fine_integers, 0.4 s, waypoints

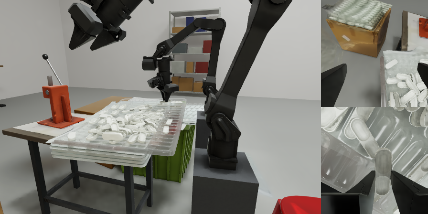R 229 -245 138, -3 -11 -99, 59 -80 7, 16. L 356 214 368, 75 1 -66, 3 -100 2, 86. Camera 67 661 339, 20 -95 -25, -98 -20 0
22892,-24498,13831,28981,9425,-892,1626,35609,21396,36815,28561,462,12992,8600

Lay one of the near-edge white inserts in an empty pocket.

25217,-27608,13560,30207,1899,-557,1268,35590,21395,36819,28559,457,12997,8600
